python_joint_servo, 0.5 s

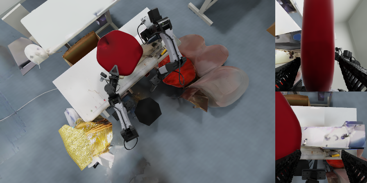R joints -14 77 99 -85 -6 -13, 272 -281 317, 47 -2 -88, -1 -100 1, 94. L joints -17 37 21 14 33 -82, 238 60 270, 64 -77 -3, -8 -10 99, 94. Camera -105 166 1175, 12 -12 -99, -67 -74 1
right.servo_j([-0.252, 1.338, 1.728, -1.478, -0.099, -0.230])
right.gripper.move(0.094)
left.servo_j([-0.291, 0.644, 0.372, 0.240, 0.573, -1.423])
left.gripper.move(0.094)

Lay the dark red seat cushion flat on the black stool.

left.servo_j([-0.286, 0.649, 0.367, 0.252, 0.586, -1.431])
left.gripper.move(0.002)
